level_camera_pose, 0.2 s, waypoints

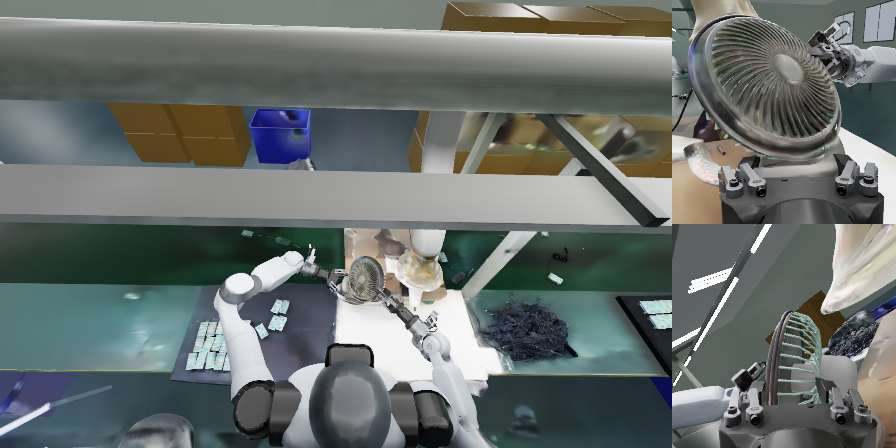R 198 998 495, -65 -5 76, 56 64 53, 56. L 104 1088 539, 92 20 -33, -33 0 -94, 77. Camera 1155, 2 77 64, 100 -2 0
R550749374435495576556564553056 L526772385592520467467500406077

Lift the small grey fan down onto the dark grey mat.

R545746373435494575556563554016 L521769384593520468467500405047
